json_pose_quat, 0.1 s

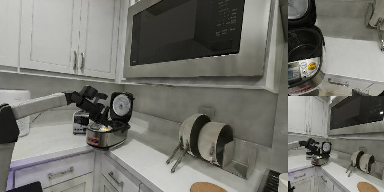R 453 50 223, 86 13 -50, 14 -99 -2, 66. Camera 54 -691 443, 69 72 -4, 72 -69 8
{"arm": {"position": [0.453, 0.050, 0.223], "rotation": [0.042, -0.864, -0.057, -0.498], "gripper": 0.066}}

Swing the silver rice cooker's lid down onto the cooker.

{"arm": {"position": [0.540, 0.092, 0.232], "rotation": [0.077, -0.806, -0.091, -0.580]}}
